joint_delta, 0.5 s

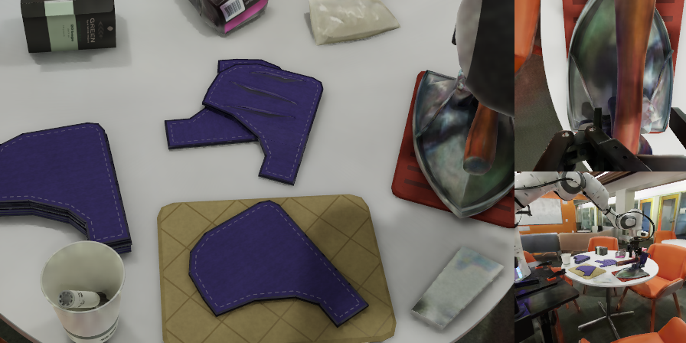R joints -11 58 -8 -72 10 131 -4, 722 -217 128, 2 0 -100, 33 94 1, 70. Camera -14 191 871, 60 -9 -79, -5 -100 8

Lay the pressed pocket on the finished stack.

R537317497242482563419501
